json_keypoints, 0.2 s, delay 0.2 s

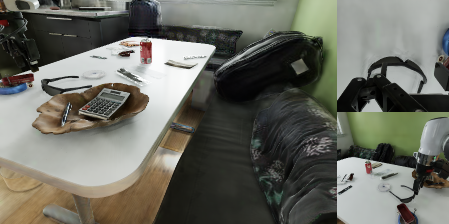R 443 235 108, 8 4 -100, -23 97 2, 71. Camera 274 -522 328, 66 56 -51, 66 -75 4
{"arm": {"points": [434.2, 230.4, 227.3, 453.8, 190.6, 106.9, 432.8, 278.8, 108.5]}}

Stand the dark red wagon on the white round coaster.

{"arm": {"points": [433.6, 297.3, 221.2, 443.1, 250.8, 102.1, 444.1, 341.4, 101.3]}}
